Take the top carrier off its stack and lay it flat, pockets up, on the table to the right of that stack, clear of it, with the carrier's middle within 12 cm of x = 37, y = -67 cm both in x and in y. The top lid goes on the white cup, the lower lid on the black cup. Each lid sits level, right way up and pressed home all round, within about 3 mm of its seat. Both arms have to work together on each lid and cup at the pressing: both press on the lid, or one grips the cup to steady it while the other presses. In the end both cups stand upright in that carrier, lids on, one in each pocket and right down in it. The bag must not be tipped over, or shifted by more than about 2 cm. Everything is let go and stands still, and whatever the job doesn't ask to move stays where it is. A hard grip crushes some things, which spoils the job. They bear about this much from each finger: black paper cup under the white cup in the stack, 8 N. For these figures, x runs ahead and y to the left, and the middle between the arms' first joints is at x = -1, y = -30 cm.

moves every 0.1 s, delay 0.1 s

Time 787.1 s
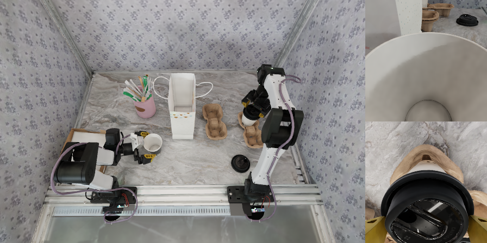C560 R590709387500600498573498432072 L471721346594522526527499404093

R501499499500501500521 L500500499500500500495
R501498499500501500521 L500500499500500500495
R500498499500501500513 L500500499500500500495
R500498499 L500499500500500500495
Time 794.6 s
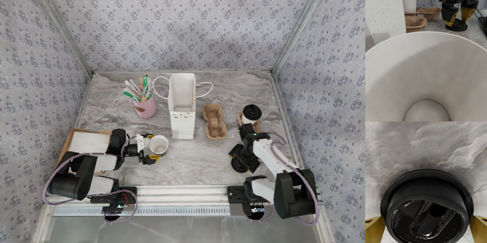C560 R574735329500600498573498432078 L484718339595524518519499402076

R500500500500500500490 L536495506500491499500
R500500500500500500505 L537493509501489498500
L538491508503488497500
R500495500 L540490511503484496500
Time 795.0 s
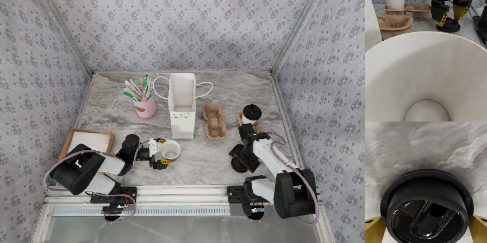C560 R574735329500600498573498432077 L497721334594528517519497402076

R500491500 L541487514504481496500
R500486500 L543482517505479494500
R500478500 L544482518504478494500
R500473499 L544483518504477494500
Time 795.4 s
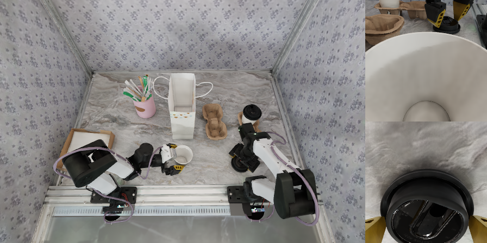C560 R574732331500600499573499431077 L510721330592529526527500404076

R500470496 L543483517503477494500
R496464494 L543484516503477493500
R491458492 L543485515502477493500
R490459491497500499500 L538488514502479494500
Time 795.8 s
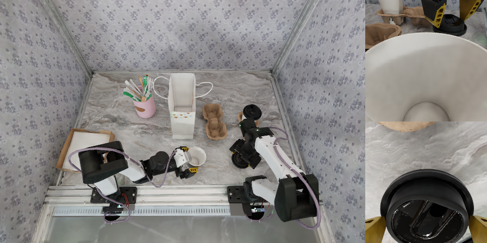C560 R572723333500600501574501432077 L523720329589528536537502407076

R488459489497502499500 L528490515501481494500
R487460486496503499500 L519495515500484496500
R484457487496503498500 L515499514500486497500
R491468488495503498500 L512499512500489497500
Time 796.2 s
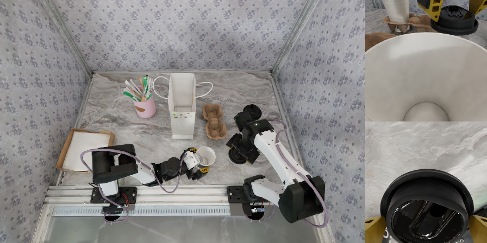C560 R564709333498600503575503434077 L530719330584526547548503412076

R487474485494504498500 L510500510500491496500
R482477482494504497500 L507501510499493496500
R477475483495503497500 L507501509500494496500
R474483483497504498500 L508500508500495495500
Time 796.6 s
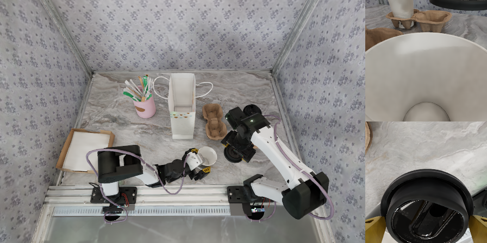C560 R557703331498600501576502435077 L531721330583527549550504414076

R478493482496506497500 L507502507500496495500
R480498482496506497500 L507501506500496494500
R484498487498507497500 L508494506501496492500
R487497491499506498500 L509489507501496491500
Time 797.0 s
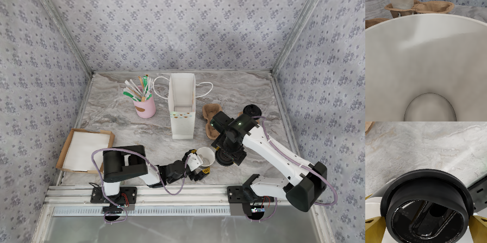C560 R548702326500600498576499435077 L531726330582530549550505414076

R490496493500505499500 L508487507501496491500
R491496496500504499500 L508486507501496491500
R492496497500504499500 L508487507501496492500
R492496498501503499500 L508487507501496492500
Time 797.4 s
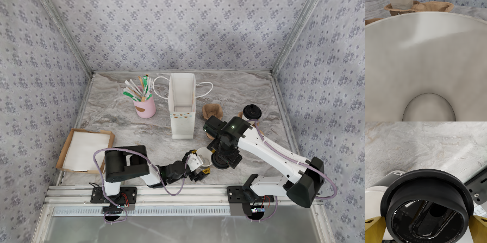C560 R544703323501600497574497433077 L531726330582529550551505414076

R492497498 L507488507501496492500
R492496499 L507488506500496493500
R493496501 L505489504500497494500
R495496503 L504492503500499496500
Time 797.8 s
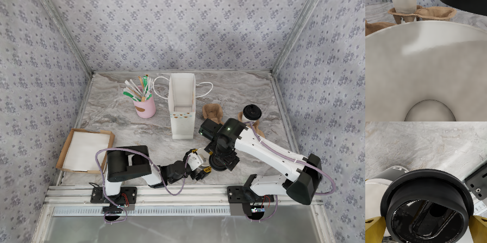C560 R543703322502600497574496432077 L532724332582525552553502415076

R497496504 L501496501
R498496504
R498496504
R498496503
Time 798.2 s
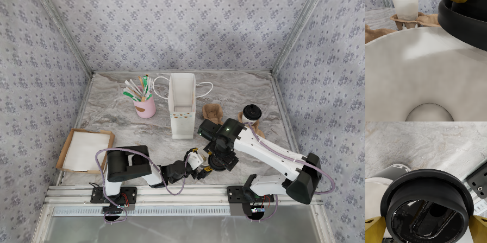C560 R542703322502600497573497431077 L533722332582523552554501416076

R499496503
R501498502
R502499502
R502500501
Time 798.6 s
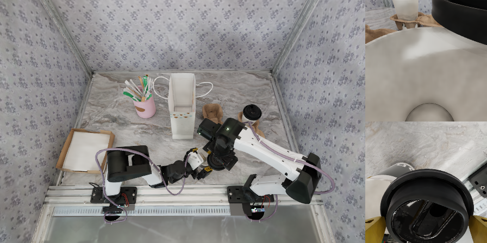C560 R541702322501600498573498431077 L533722332582523552554501416076

R502500501
hold
hold
hold
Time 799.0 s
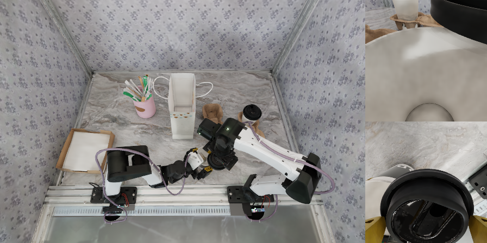C560 R542702323502600499573498431077 L533722332582523552554501416076

hold
L500502500500500501508
L500503500500500501508
L498501498500500501505
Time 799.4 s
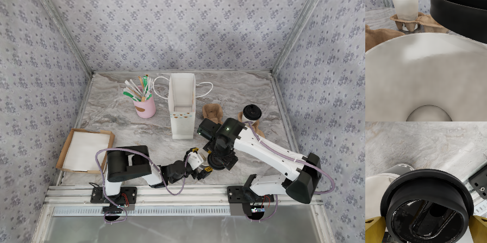C560 R542702323502600499573498431077 L533722332582523552554501416083

L495500497
L495500497
L493499496
L491497494
L491497494
L492496495
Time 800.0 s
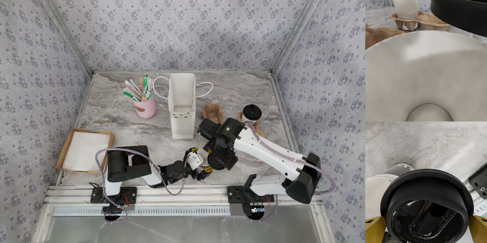C560 R542702323502600499573498431077 L532723331582524552553502415083

L494496497
L494497497
L494497497
L494497497
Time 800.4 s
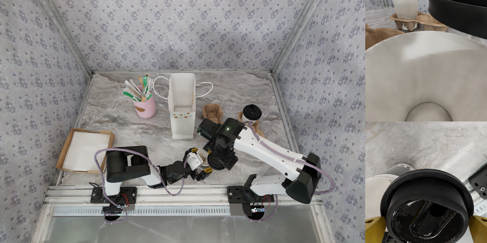C560 R542702323502600499573498431077 L531722331582523552553501415083

L495498498
L497500499
L498503500
L498503501
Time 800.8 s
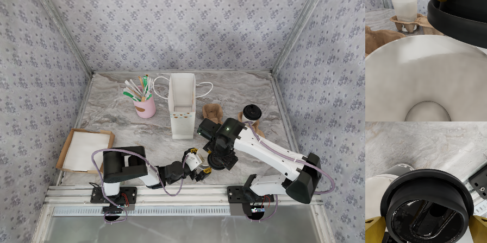C560 R542702323502600499573498431077 L531721330582523552553501415083

L499501501
hold
hold
hold
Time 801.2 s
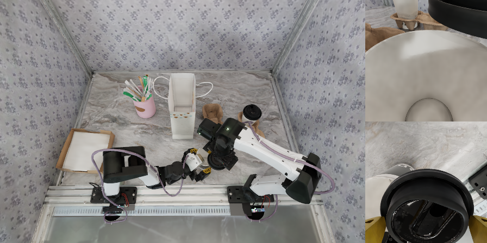C560 R542702323502600499573498431077 L530722330582524552553502415083

hold
R492500505 L500499500500500499495
R485500510 L500499500500500499495
R485501510 L500500500500500499495
R484502510 L500499500500500499495
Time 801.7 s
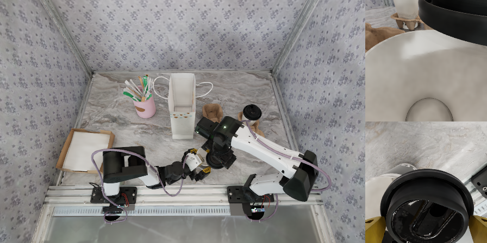C560 R539703325504600497573495431077 L530722330582524552554502416077

R484501509
R481501510
R484501508501500503500
R485501508502501503500
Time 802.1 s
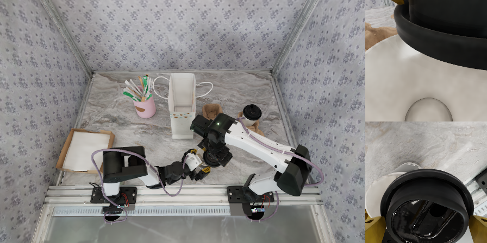C560 R536703326505600496573494432077 L530722330582524552554502416075

R484501507502501504500
R483501508502501504500
R482502508502501504500
R482502508502501504500
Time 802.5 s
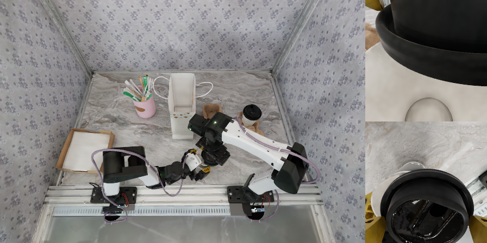C560 R534703327505600496573494432077 L530722330582524552554502416075

R484501506502500504500
R487501505502500503500
R489501504502501503500
R490501504502501503500
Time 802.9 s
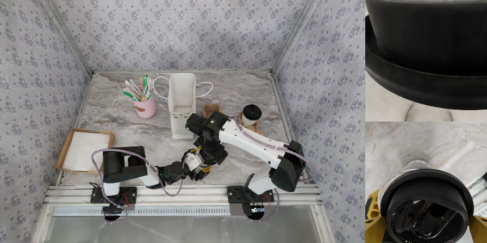C560 R533703328504600497573494432077 L530722330582524552554501416075

R491501504502501503500
R491501504502501503500
R492501504501501503500
R494500503
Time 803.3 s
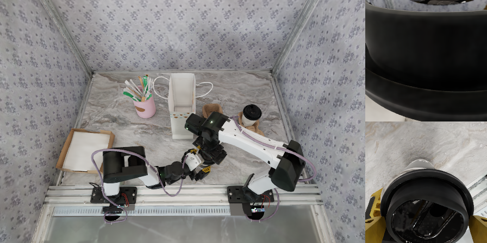C560 R531704329503600498573496431077 L530721330582523552554501416075

R496500502
hold
hold
hold
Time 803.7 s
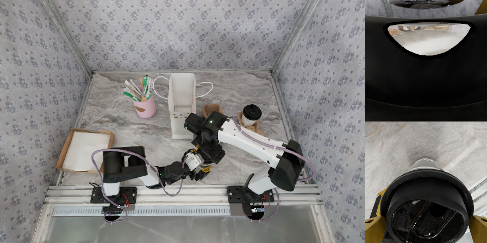C560 R530703329502600499573498431077 L530721330582523552554501416075

hold
R501502498
R501504498
R502508498
R503512497
R504515496
R504515496
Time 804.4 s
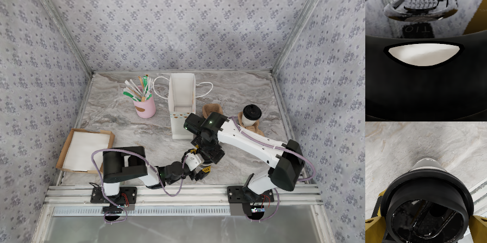C560 R530705329501600498573498431077 L530721330582523552554501416075

R503514497
R504515497
R504515497
R504516497
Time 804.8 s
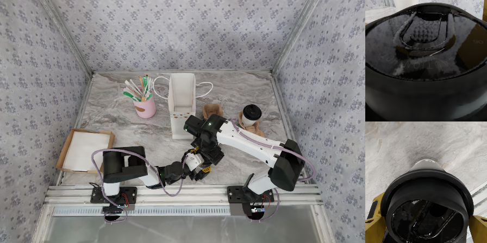C560 R529709329501600498573498431077 L530722330582524552554502416075

R505513498
R505512498
R505512498
R505510497
